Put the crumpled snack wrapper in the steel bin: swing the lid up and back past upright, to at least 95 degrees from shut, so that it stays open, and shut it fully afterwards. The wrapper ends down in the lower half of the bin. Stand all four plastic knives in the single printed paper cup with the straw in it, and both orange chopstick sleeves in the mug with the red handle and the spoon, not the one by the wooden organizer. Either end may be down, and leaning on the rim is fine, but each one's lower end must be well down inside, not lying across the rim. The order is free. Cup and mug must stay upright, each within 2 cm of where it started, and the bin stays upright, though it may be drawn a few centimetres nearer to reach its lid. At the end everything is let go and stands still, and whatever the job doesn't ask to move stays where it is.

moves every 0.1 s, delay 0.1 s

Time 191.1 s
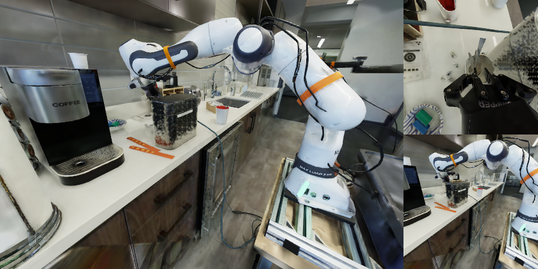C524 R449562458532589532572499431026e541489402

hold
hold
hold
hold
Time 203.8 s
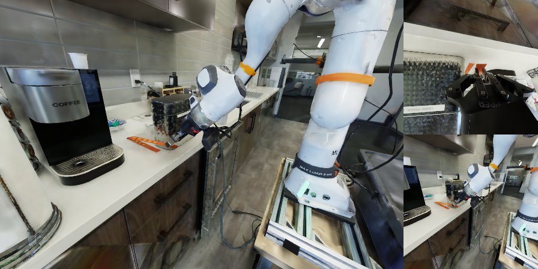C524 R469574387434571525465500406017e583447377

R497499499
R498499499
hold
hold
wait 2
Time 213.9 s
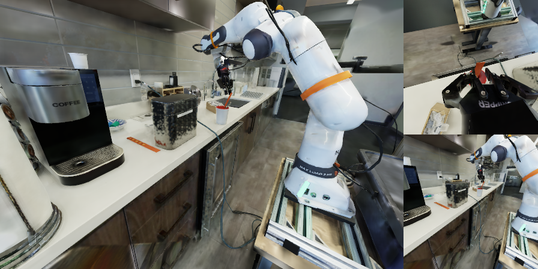C524 R545539500529589464427496432035e562473414

hold
hold
hold
hold
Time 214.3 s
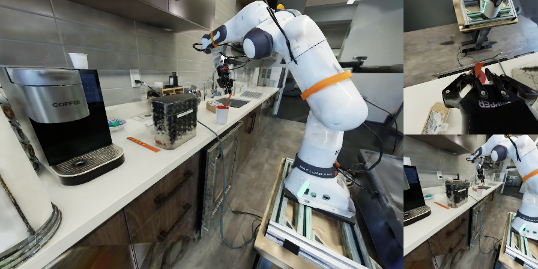C524 R545538499528589464427496432035e562472413

R502501501
R502500501
R502500501
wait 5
R497481501500499500500
R492464501501499501500
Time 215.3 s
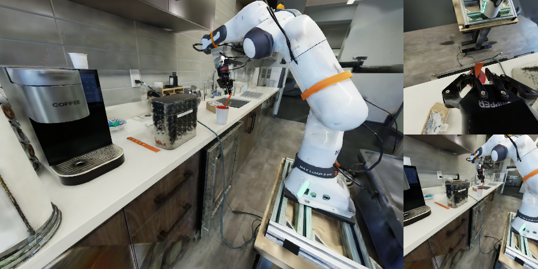C524 R545539499528589464427496432035e563472413

R484457491503499503490
R479458481504500504490
R476473468505500506493
R475487458506500506500
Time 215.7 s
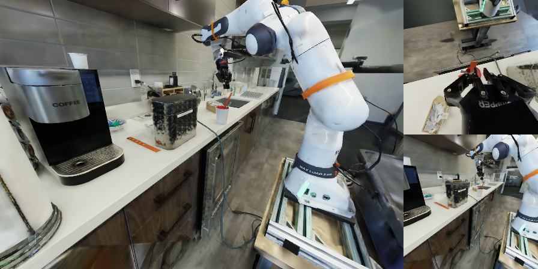C524 R540529498525591468427496431025e564468410

R476500455506500506500
R477508451505500507500
R479511451505500508500
R480511451506501509500e557462465
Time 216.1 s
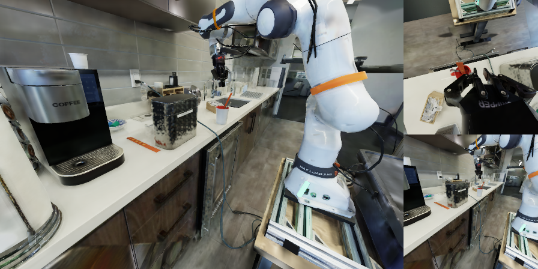C524 R531527487521595476428498431025e569459398

R487508461504501508500e551471477
R487506460504501509500
R485504460505500509500
R481504457506500509500
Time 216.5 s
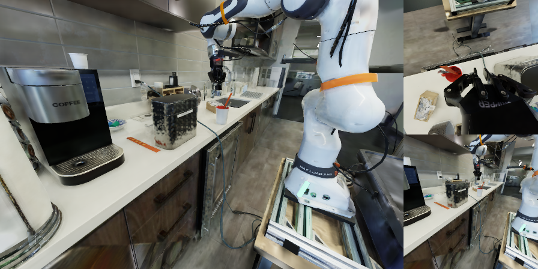C524 R525530476515597481428498431025e581451390

R484502464505500508500
R484502464505500508500
R484503465506501508500
R483504462507501508500
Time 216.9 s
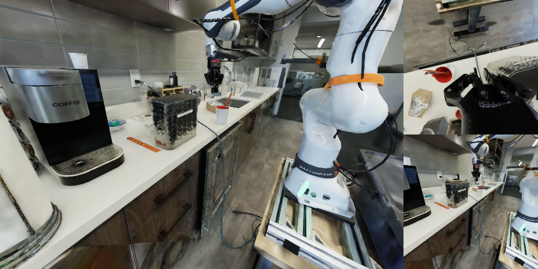C524 R519532465509599487429497430025e594446387

R487502470505501507500
R487502468506501508500
R487503469507501508500
R485505466508502509500
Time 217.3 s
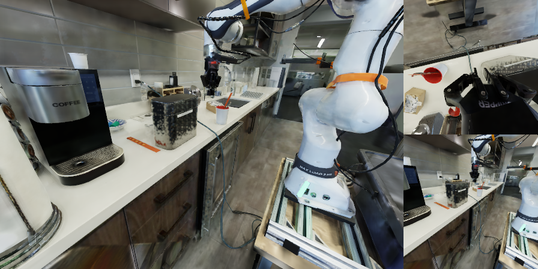C524 R512535454502600493429497429025e604445385

R489503473506502507500
R489505472507501507500
R488506472508501508500
R486508468509502509500
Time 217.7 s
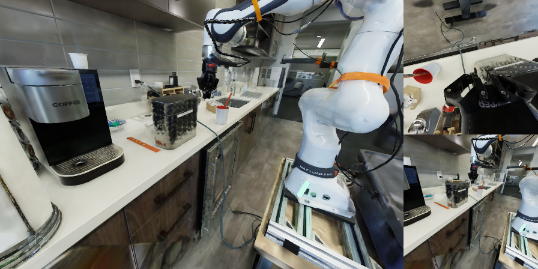C524 R507537444494600500430496429025e612445384

R491506476507502507500
R491507475507502508500
R490507476509502508500
R488510472510502509500
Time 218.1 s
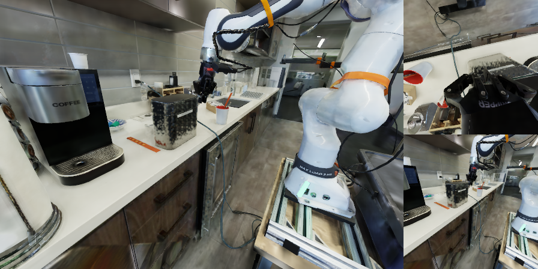C524 R501540433486599508430496429025e618445382

R492508480508502507500
R493510480509502508500
R492510481510503509500
R490512477511503510500
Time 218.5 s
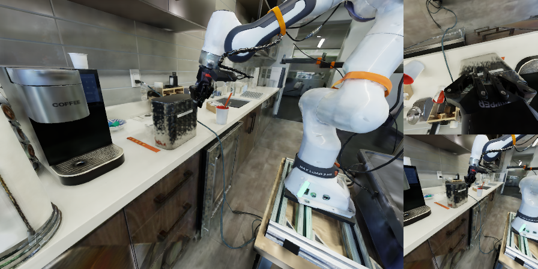C524 R496544422477596517431496428025e621445380

R494510484509503507500
R493511483509503507500
R490512484510503508500
R487514480512503510500
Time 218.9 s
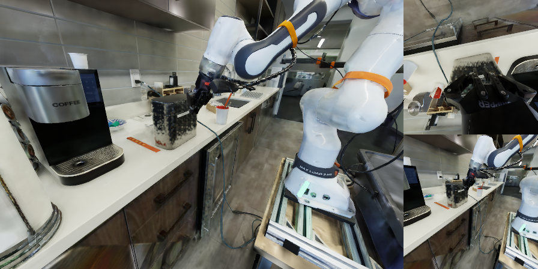C524 R492548412468591526431496427025e622445376

R490513487509503507500
R485516488509504507500
R479517489510504508500
R473520486512504510500e454496476
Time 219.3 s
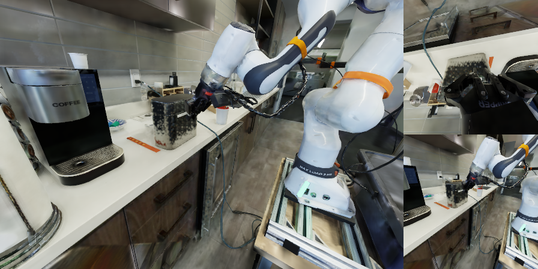C524 R489551402459584535432497427025e619445371

R467525485512503510500e444497482
R461527487512503511500
R454525490511503511500
R447524494511504512500
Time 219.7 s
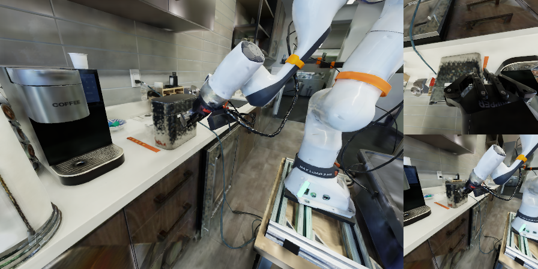C524 R485558393449573546433499426025e609444364

R442523497511504512500
R439524498510504512500
R439528501509504512500
R440532503509504511500
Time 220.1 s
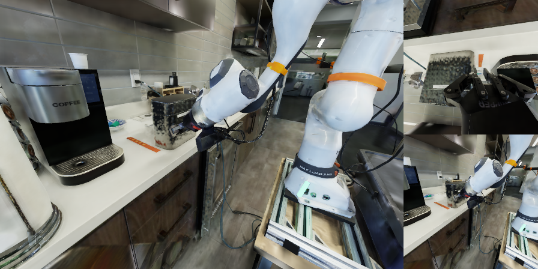C524 R474564388441561554432501426025e594445367

R449529506507504508500
R456531511505504506500
R461529517504503505500
R466526520503503504500
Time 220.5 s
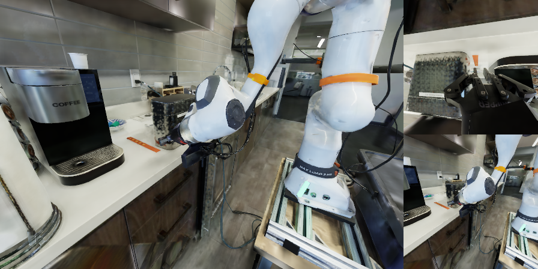C524 R464572387437552558432500426025e578449372

R472519519502504503500
R477516521502504502500
R479513523502504502500
R481512524501504502500
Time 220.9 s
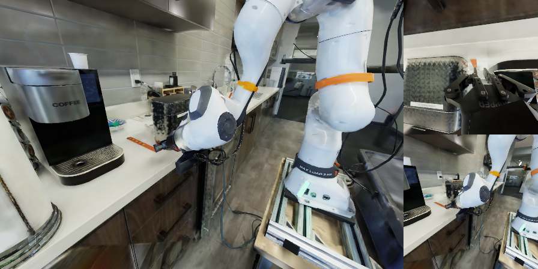C524 R459578388436550558433500426025e570452375

R483512524501504502500
R484512523501504501500
R484511523502504501500
R484511523502504501500
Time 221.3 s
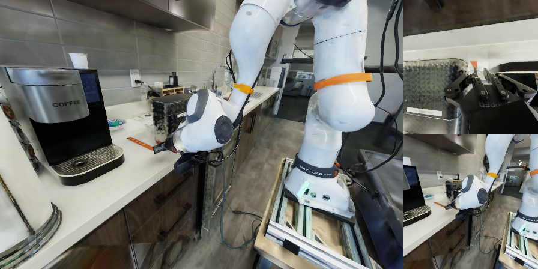C524 R458580390436550558433500426025e567454377

R484510523502504501500
R486508522501504501500
R487506521501504502500
R488504519501504502500
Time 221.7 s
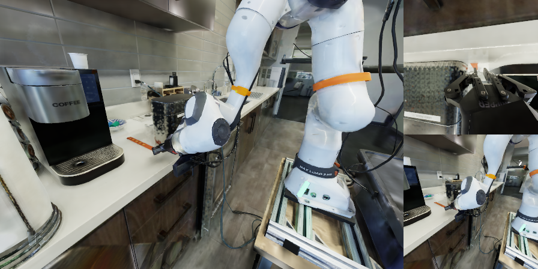C524 R457582391436550558432500426025e565455378

R489503519502504501500
R489503519502504501500
R489503519502504501500
R490504516501503501500
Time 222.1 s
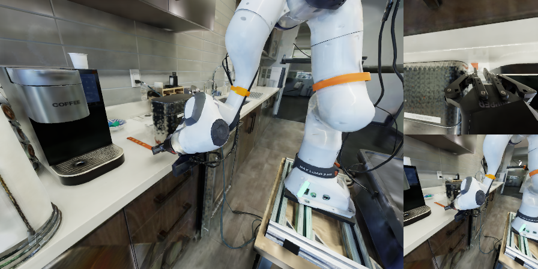C524 R456582393436549559432500427025e564456378

R493504510
R496503505
hold
R500498498
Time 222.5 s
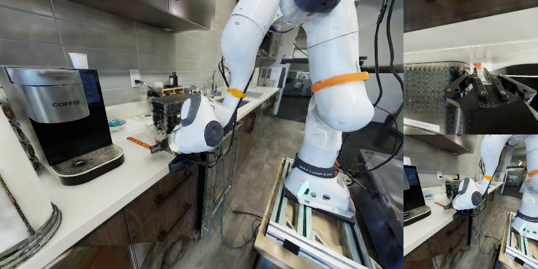C524 R454584397438549561430499429025e562458380

R501497498
R501497498
R501497498
R502497498
R502497498
R502497498
R502497499
R502497499
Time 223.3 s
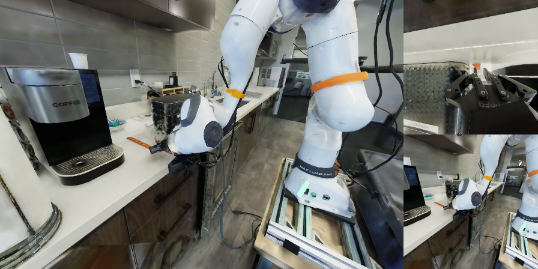C524 R453584396437549561430499429025e562458380

R502497500
R502498500
R502498501
R502499500
